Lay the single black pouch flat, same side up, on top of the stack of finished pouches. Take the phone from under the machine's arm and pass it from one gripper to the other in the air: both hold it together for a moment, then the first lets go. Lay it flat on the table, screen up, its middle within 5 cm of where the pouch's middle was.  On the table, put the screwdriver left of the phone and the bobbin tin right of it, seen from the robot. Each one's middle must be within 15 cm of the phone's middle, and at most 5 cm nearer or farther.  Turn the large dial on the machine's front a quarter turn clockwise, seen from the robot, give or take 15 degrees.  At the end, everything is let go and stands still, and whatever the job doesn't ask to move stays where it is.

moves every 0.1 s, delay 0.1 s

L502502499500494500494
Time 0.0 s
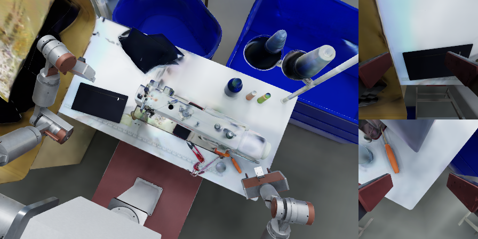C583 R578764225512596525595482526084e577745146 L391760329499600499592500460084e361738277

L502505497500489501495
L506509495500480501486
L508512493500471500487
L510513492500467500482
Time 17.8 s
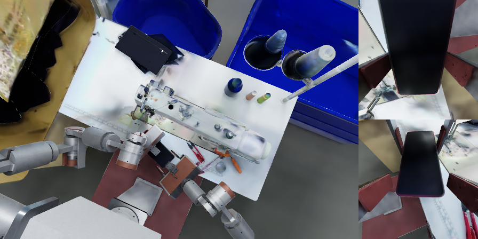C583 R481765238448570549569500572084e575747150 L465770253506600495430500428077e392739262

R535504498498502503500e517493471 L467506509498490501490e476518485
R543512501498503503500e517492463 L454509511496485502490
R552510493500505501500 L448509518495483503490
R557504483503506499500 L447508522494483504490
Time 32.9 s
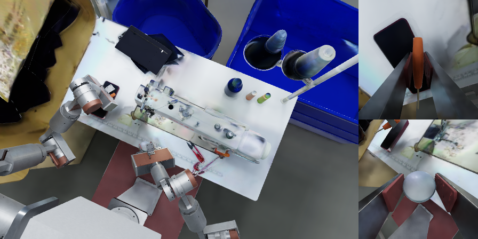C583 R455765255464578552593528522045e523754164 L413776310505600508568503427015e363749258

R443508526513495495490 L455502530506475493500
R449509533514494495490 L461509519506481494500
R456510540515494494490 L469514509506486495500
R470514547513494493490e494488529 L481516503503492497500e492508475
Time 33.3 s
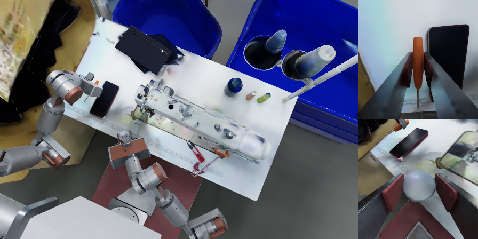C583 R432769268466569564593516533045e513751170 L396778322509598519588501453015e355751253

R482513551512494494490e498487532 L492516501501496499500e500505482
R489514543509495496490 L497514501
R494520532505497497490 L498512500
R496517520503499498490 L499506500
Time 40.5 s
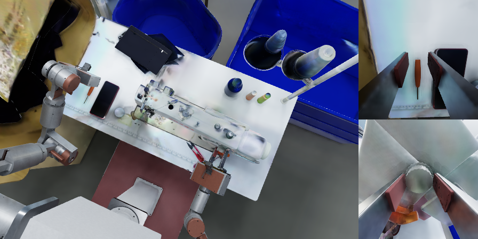C583 R540755249541500591570436469041e550752110 L395773332511597522591499459029e363749256

R500500500517500538500
R499500500519500543500
R499499500521500546500
R500500500522500548500
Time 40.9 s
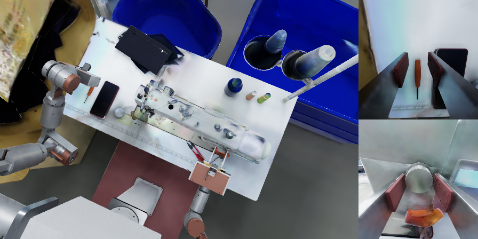C583 R539755250541500591591497459041e549752109 L395773332511597522591499459029e363749256

R500500500521500547500
R500500500517500538500
R501500500514500531500
R501500500507500516500
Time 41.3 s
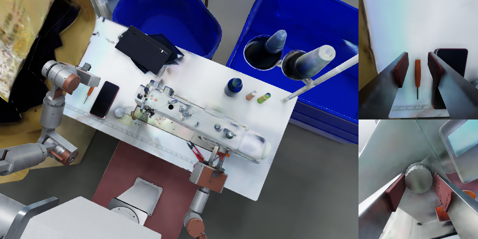C583 R539755250540500592570564469041e548752109 L395773332511597522591499459029e363749256

hold
hold
hold
R500500499500500500516
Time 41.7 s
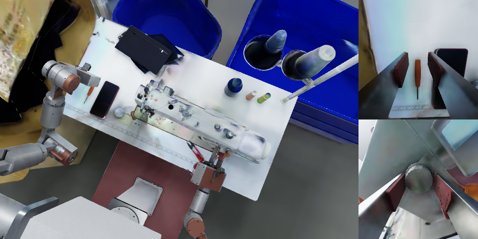C583 R538755250540500592565571472041e548752109 L395773332511597522591499459029e363749256

R500500500500500500516
R500500500500500500506
hold
hold
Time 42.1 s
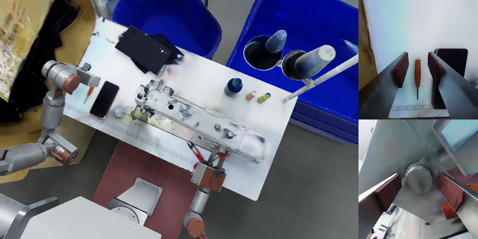C583 R539755250540500592565571472056e548752108 L395773332511597522591499459029e363749256

hold
R497500492
R493500484
R488500475
R486500469
R489501476
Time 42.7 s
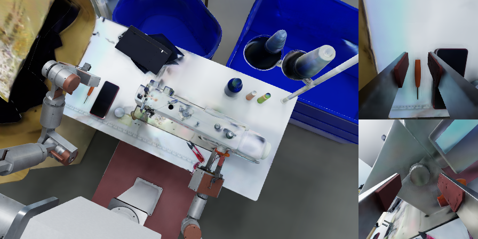C583 R535754242540500592565571472056e547751103 L395773332511597522591499459029e363749256

R493501485
R497500492
R499500498
hold
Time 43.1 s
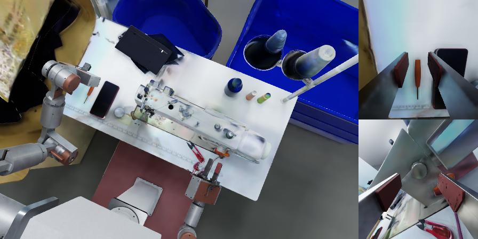C583 R533754237540500592565571472056e546749099 L395773332511597522591499459029e363749256

hold
hold
hold
hold
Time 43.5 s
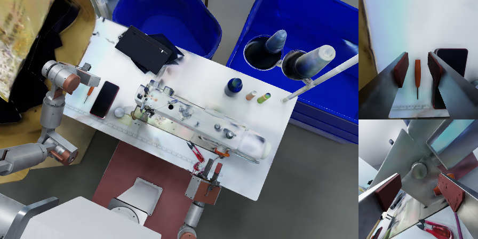C583 R533754237540500592565571472056e547749098 L395773332511597522591499459029e363749256

hold
hold
hold
hold
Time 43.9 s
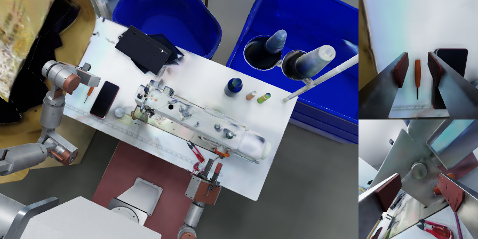C583 R533754237540500592565571472056e547749098 L395773332511597522591499459029e363749256

hold
hold
hold
hold
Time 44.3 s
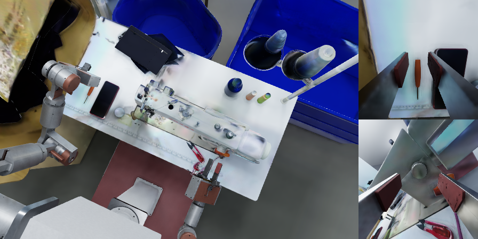C583 R533754237540500592565571472056e547749098 L395773332511597522591499459029e363749256

done
